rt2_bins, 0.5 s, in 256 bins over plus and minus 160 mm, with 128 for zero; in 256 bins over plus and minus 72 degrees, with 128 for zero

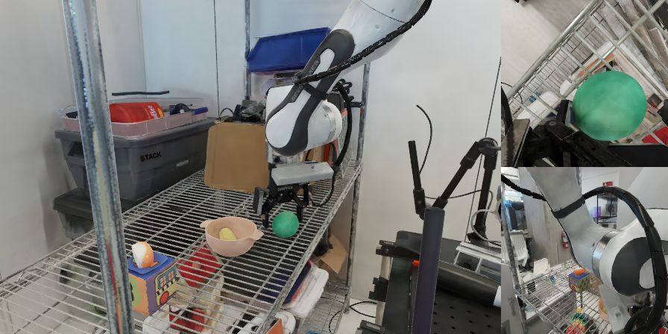R 611 -203 28, -1 -1 -100, 69 72 -1, 88. Camera 305 617 469, 41 -85 -31, -90 -44 0

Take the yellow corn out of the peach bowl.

0 127 137 164 128 128 128 12
